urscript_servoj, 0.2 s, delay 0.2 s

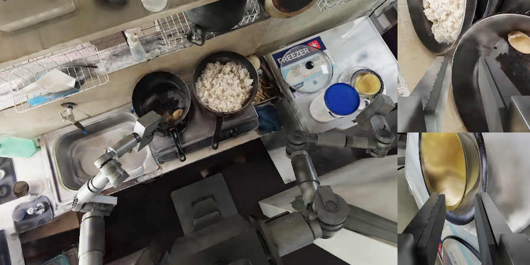R joints 145 -69 1 -104 -10 89 24, 318 -960 352, 55 -59 -59, -41 43 -81, 17. L joints -144 -87 141 -109 -42 79 75, 548 6 506, 38 -71 -59, -27 52 -81, 17. Camera 276 -40 1353, 19 -7 -98, -36 -93 0
servoj([2.5355, -1.2019, 0.0227, -1.8237, -0.1697, 1.5457, 0.4145]) # right
rq_move(200) # right
servoj([-2.5142, -1.5269, 2.4656, -1.9078, -0.7358, 1.3744, 1.3050]) # left
rq_move(202) # left

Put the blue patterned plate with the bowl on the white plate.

servoj([2.5396, -1.1839, -0.0147, -1.8433, -0.1834, 1.5818, 0.4455]) # right
rq_move(201) # right
rq_move(205) # left
